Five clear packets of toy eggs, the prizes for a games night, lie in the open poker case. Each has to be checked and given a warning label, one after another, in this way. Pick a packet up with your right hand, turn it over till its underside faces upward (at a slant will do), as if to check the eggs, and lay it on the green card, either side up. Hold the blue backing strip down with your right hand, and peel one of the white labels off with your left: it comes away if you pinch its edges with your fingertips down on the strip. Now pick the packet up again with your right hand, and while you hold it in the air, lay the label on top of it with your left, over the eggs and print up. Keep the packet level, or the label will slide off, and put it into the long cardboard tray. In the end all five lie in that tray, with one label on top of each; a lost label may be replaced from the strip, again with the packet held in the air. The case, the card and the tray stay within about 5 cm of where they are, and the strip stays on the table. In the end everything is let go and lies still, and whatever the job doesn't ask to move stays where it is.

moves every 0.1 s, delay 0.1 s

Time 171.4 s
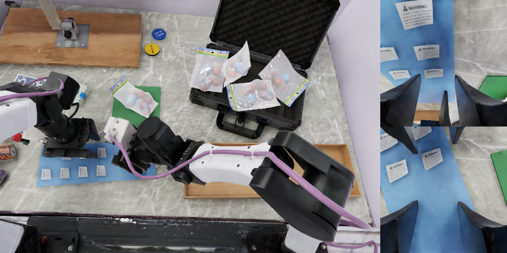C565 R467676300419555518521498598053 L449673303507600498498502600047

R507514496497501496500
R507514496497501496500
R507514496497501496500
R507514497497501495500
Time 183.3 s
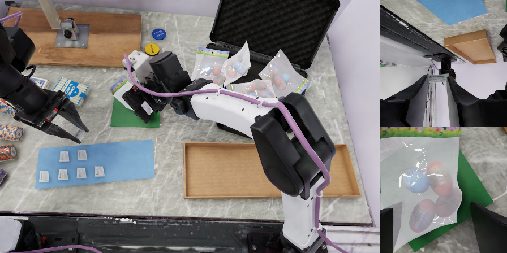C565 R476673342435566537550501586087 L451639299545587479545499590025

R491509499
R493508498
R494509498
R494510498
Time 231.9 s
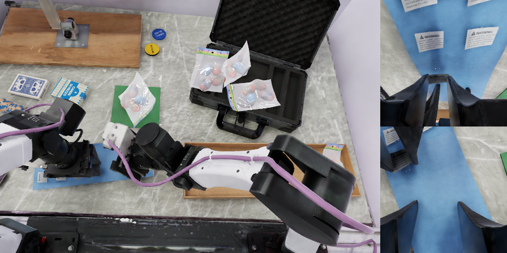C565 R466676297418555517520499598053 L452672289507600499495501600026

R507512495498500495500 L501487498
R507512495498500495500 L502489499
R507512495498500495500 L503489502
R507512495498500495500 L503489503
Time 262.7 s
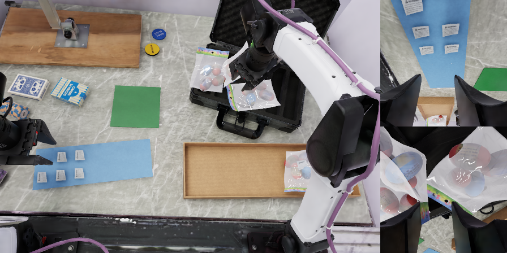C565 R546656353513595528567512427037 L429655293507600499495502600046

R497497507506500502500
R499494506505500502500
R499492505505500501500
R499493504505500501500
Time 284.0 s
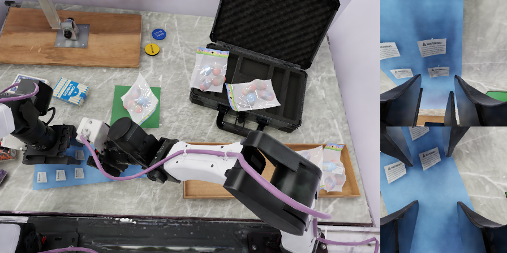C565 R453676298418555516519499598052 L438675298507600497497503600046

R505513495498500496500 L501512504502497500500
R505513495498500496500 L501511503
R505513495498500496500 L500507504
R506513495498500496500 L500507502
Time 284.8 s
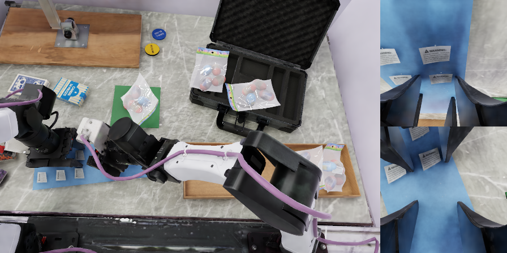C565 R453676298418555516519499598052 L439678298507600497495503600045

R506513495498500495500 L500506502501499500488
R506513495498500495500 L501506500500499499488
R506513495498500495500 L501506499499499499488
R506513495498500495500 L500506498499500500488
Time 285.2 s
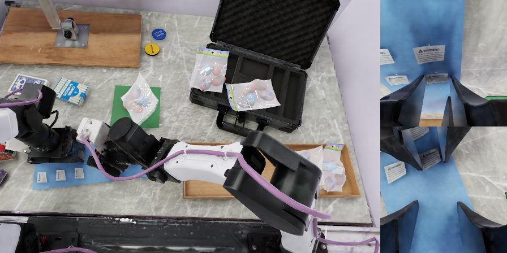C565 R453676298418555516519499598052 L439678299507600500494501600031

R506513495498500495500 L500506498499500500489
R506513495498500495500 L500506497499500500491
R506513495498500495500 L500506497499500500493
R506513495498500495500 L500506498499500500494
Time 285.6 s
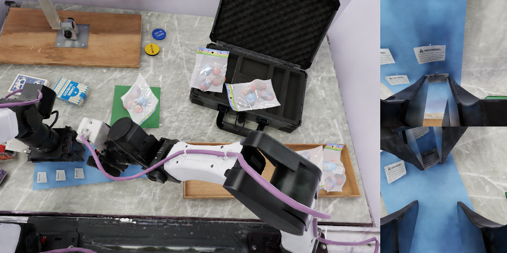C565 R453676298418555516519499598052 L439678299508600499494501600026

R506513495498500495500 L499506498499500500494
R506513495498500495500 L499501498499500500504
R506513495498500495500 L500497498
R506513495498500495500 L499492498
R506513495498500495500 L500487500
R506513495498500495500 L500482499
R506513495498500495500 L499477500
R506513495498500495500 L500469499
R506513496498500495500 L500462500
R507514496498500495500 L500466502
R507513496498501494500 L501473503
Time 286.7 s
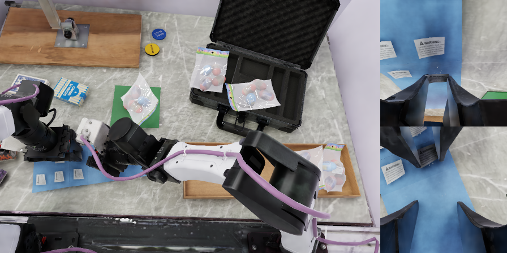C565 R452675298417554515518499598052 L438673298506600498494503600026

R507513497498501495500 L501483502
R507513497498501495500 L501487502
R507513496498501495500 L501487505
R507513497498501495500 L501487506
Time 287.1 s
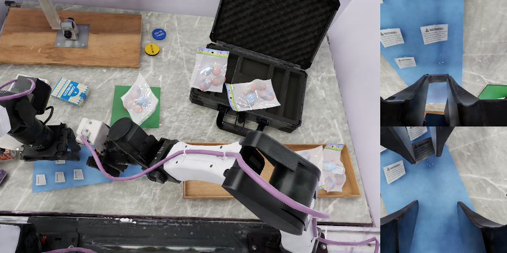C565 R452676298417554515518499598052 L438671297506600496494504600026

R507513497498501494500 L501488507503500499500
R507513496498501495500 L501491505
R507513497498501495500 L500496503
R507513497498501495500
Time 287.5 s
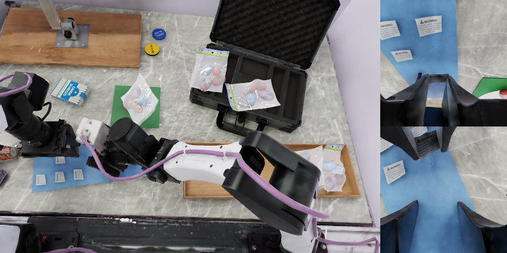C565 R452676298417554515518499598052 L439668299507600499494502600026

R507513496498501495500
R507513497498501495500
R507513497498501495500
R504507498499501496500 L499495500500502498500
R500502500499501498500 L499490499501504495500
R495494502500501501500 L499484498502507492500
R489486504501501503500 L497480497502508490500
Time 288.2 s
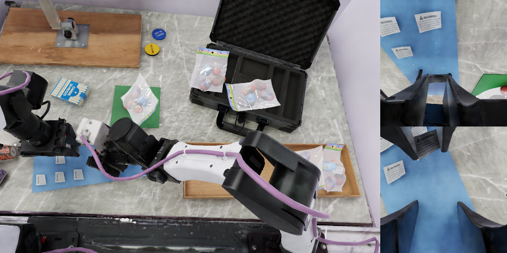C565 R452676298417554515518499598052 L439666299510600499496502600026

R487477505502501504500 L498478496502509489500
R484467507503501506500 L499477495502510488500
R486456508502501505500 L500478493501510488500
R488443511502502506500 L501478492501510487500
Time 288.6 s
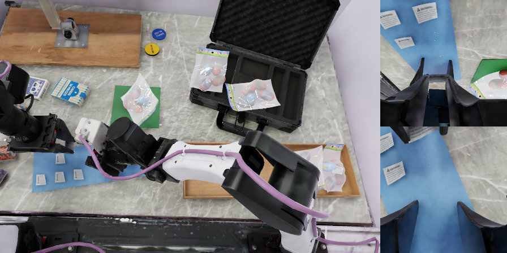C565 R452675298418555515518499598052 L437660299519598500502500600026

R496436521502505504535 L502478492502510487500
R503429531502508504535 L502478493502510488500
R501430530503508506525 L502485494501508491500
R498434527504507508500 L502491495501506494500
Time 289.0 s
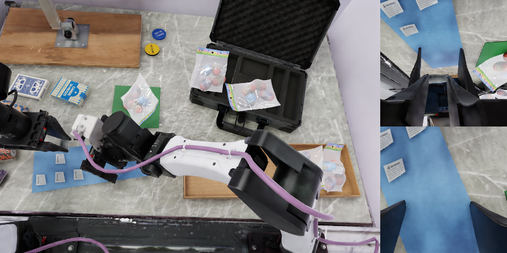C565 R453673299422561514519502598086 L437654298529596500509497600026

R496440522504506509500 L502495496500504495500
R503443528503507506500 L501493496500504494500
R509438538503510504500 L500489497500504493500
R504436537504509506500 L500490498500503494500
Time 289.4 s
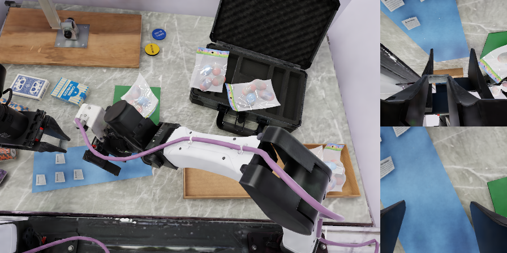C565 R457671303426565516523502597087 L437652297533594499514496599026

R509433542504511506500 L500490498500504493500
R513437541504511504500 L501491496499505492500
R518439545503512502500 L500489497499505491500
R520438549503513501500 L500487497500506490500
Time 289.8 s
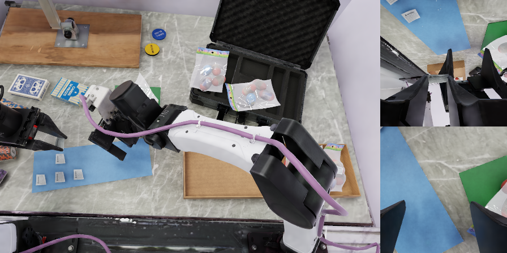C565 R462666313431569520531503595087 L437648297537593499517494598026

R523443551503514501500 L500487496500506490500
R523450546503513500500 L501487495500506490500
R521459539502511499500 L501489496499506490500
R517465532502509499500 L502491496499505491500
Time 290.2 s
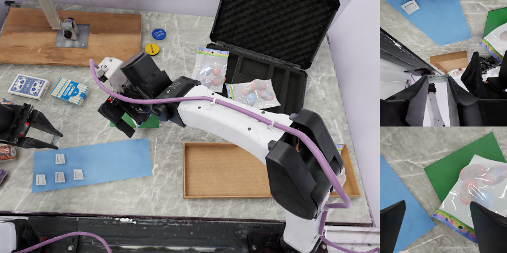C565 R469659325437573527542503591087 L436644296543590499522491597025

R510469525503507501500 L502494497498503493500
R508474522503506501500 L502494497499503493500
R507475521503505501500 L501493498499503493500
R505472523504505502500 L501493499499502493500
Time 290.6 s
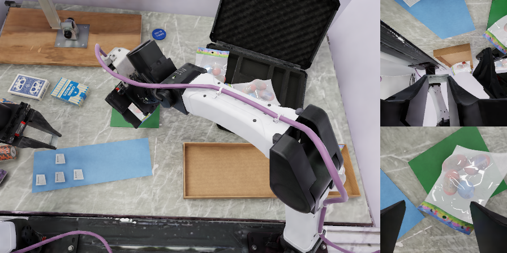C565 R474658330442577528547503588087 L436642296547588497525490596025

R504469524505505503500 L501494499499502494500
R504469523506505504500 L501495498499502494500
R503469523506505504500 L501495498499502494500
R503470523506504504500 L500495499499501494500
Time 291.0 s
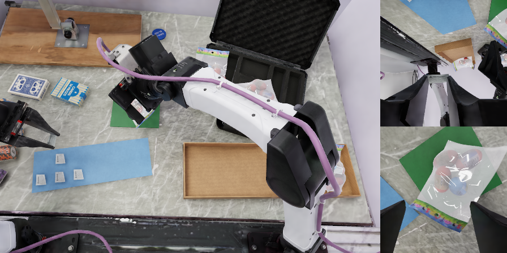C565 R476659332445579528550503587087 L436640295550586496527489596025

R502470523506504504500 L501496499499501494500
R500469520507504504500 L501497500499501495500
R499469517507503505500 L501498500498500496500
R497468515507502505500 L501499500498500496500
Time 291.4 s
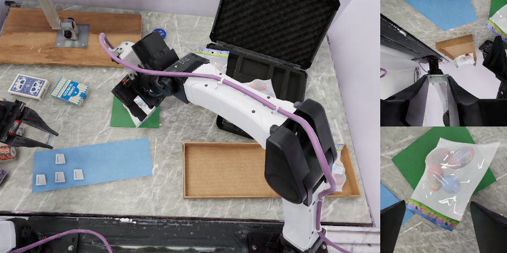C565 R478659334447580529552503586087 L436639295552585496528488595025

R496468515507502506500 L501500500498500497500
R496468515507502506500 L501500501499500497500
R496470514507502506500
R498476511506501504500
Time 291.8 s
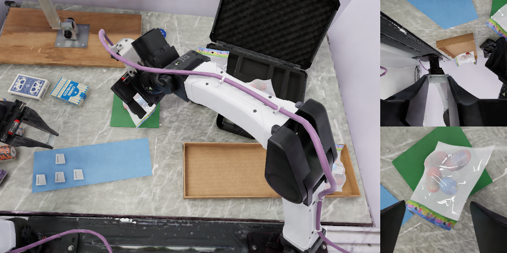C565 R477657336447579530552503585087 L436639295553584494529488595025

R498481506504501503500
R498483503504500503500
R498486501503500503500
R499489500
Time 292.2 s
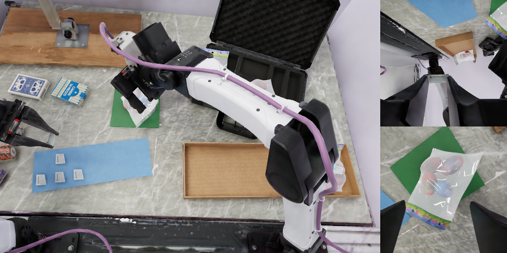C565 R477654338446577533553501585087 L436639295554584495528488595025

R499494500
hold
R499505499
R500506499
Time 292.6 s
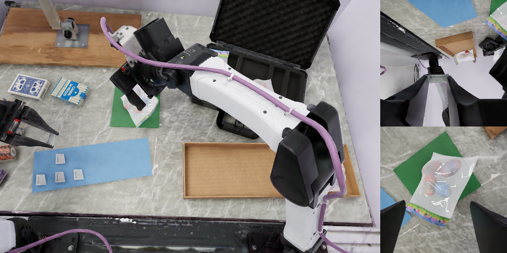C565 R477650338444575535553500585087 L436639295554584495528488595025

R500507499
R500507498
R501507498
R501507498
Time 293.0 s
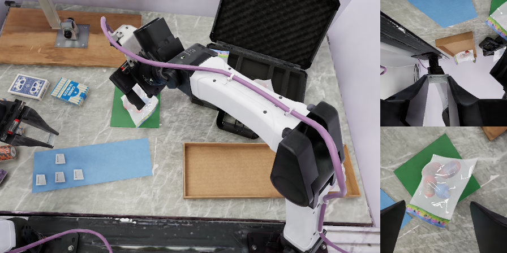C565 R476650339443574535553500585087 L436639295554584495528488595025

R502507498
R501506499
R501506499
R501504499
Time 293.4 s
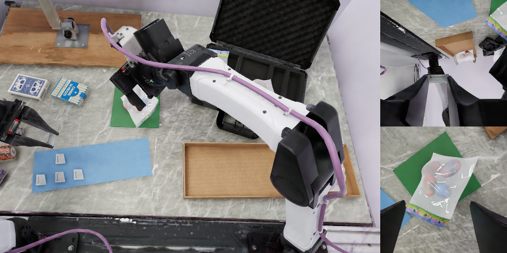C565 R477651338444575535553500585087 L436639295554584495528488595025

R501504499
R500503500
R500502500
hold
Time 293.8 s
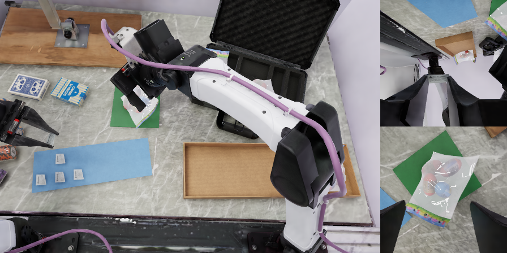C565 R477651338444575535553500585087 L436639295554584495528488595025

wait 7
R498508501
R497514502
R494523504499499500500
R492531505
R491533505
R491532504
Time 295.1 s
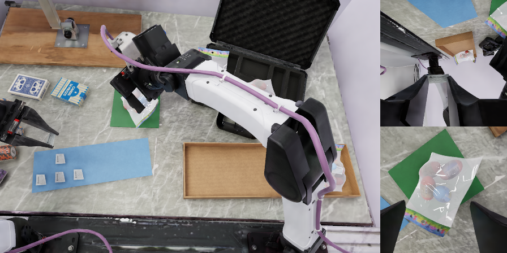C565 R476657339445576534553501585087 L436639295554584495528488595025

R491527505
R490524506
R489523506502499502500
R489525505
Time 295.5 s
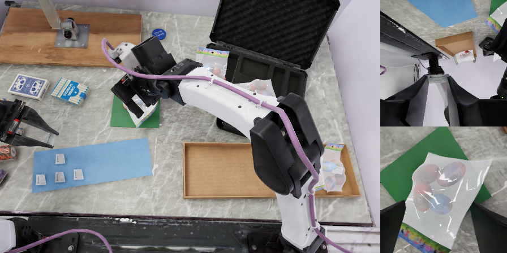C565 R474667341445577533553501585087 L436639295554584495528488595025

R490524504
R491521502
R493513501
R494505499
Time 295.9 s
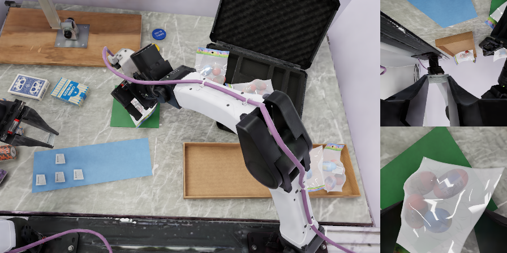C565 R473674342445577533553501585087 L436639295554584495528488595025

R495501498
R495500498
R496501497
R497501497
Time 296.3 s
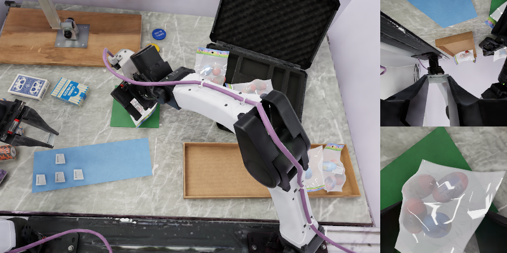C565 R472675343445576534553501585087 L436639295554584495528488595025

R497501497500499500494
R498501498500499500494
R499500499500500500488
R500500500500500500488
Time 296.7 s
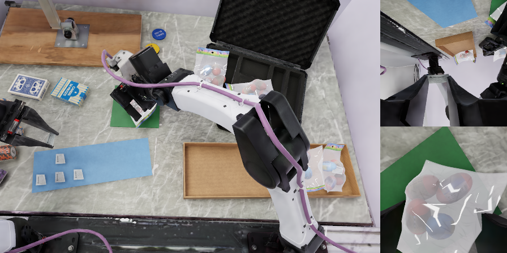C565 R471675342444576534552500585081 L436639295554584495528488595025

R500500500500500500488
R500500500500500500488
R501500501500500500488
R501500501500500500488
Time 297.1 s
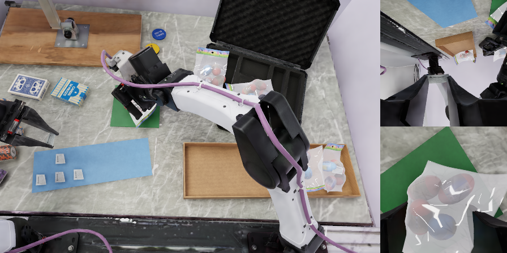C565 R471675342444576534552500585068 L436639295554584495528488595025

R501500501500500500488
R501500501500500500488
R501500501500500500494
R501500501500500500494
